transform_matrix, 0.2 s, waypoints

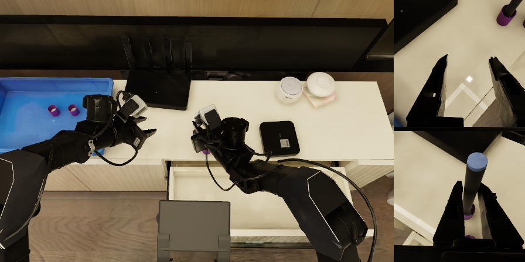R 541 -8 110, 77 46 -45, 51 -86 0, 14. L 526 133 115, 54 -54 -65, -71 -70 0, 40. Camera 150 1 854, 44 0 -90, 3 -100 2
right matrix: 0.384 0.511 0.769 0.541 0.226 -0.859 0.458 -0.008 0.895 -0.002 -0.445 0.110; gripper: 0.014
left matrix: 0.455 -0.711 0.537 0.526 -0.459 -0.703 -0.543 0.133 0.763 0.000 -0.646 0.115; gripper: 0.040

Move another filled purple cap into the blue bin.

right matrix: 0.407 0.511 0.757 0.537 0.242 -0.860 0.450 -0.010 0.881 0.001 -0.473 0.096; gripper: 0.000
left matrix: 0.442 -0.728 0.524 0.524 -0.464 -0.686 -0.561 0.125 0.767 0.005 -0.641 0.115
